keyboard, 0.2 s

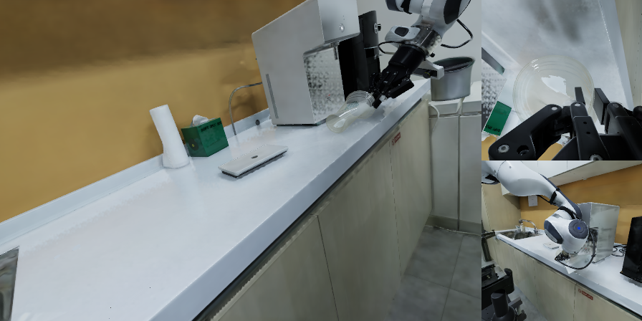R 367 161 730, -74 67 -3, 28 27 -92, 13. Camera 214, -8 30 95, 96 27 0

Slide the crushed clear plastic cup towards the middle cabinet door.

> x1
